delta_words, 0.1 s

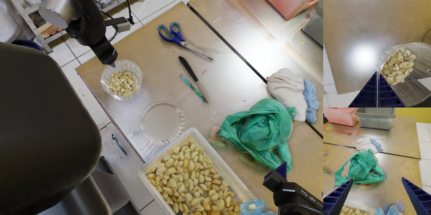R 322 529 18, 51 57 64, 79 -1 -62, 103. L -151 694 390, 26 97 -4, 56 -18 -81, 4. Camera 785, 1 94 33, 100 -1 0

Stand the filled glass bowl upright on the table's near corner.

L left 25 down 2 away 25 ccw 1 close 4
